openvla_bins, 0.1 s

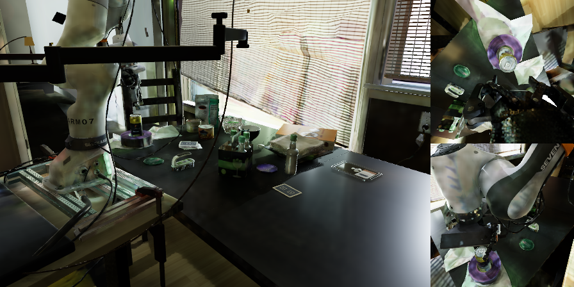R -372 -179 1574, 18 91 38, -7 -37 93, 88. Camera 545, 1 -94 -33

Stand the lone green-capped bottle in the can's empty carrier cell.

149 132 118 128 128 129 254
